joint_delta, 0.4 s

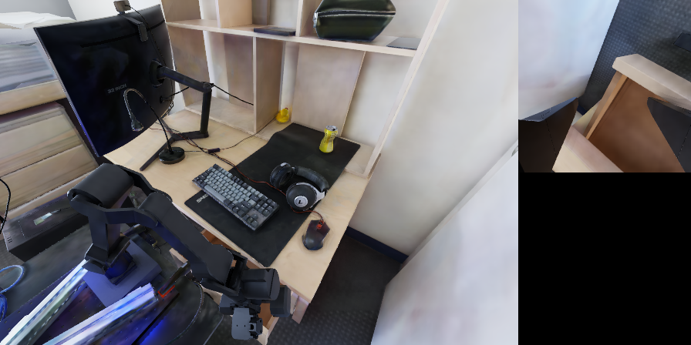R joints -68 117 53 1 -3 87, 160 -379 -28, 21 -40 -89, -37 81 -45, 84. Camera -6 -467 618, 63 42 -65, 56 -83 0

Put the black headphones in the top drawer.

R499441503441503501502
